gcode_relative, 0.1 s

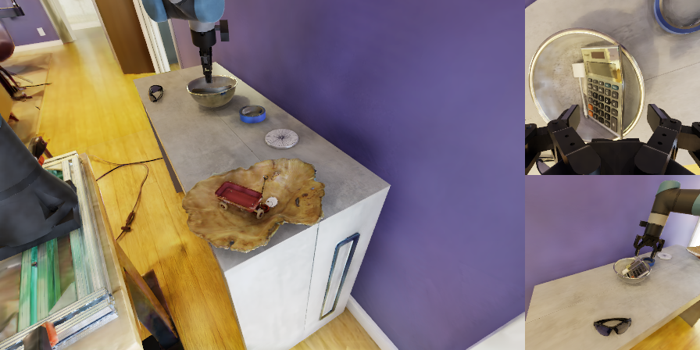R 535 351 137, 4 22 -98, -43 -88 -21, 76. Camera 212 -523 443, 38 65 -65, 84 -54 -5

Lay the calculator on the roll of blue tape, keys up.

G91 G1 X0.1 Y0.8 Z-4.9 A-0.3 B0.2 C-0.1 S35.8
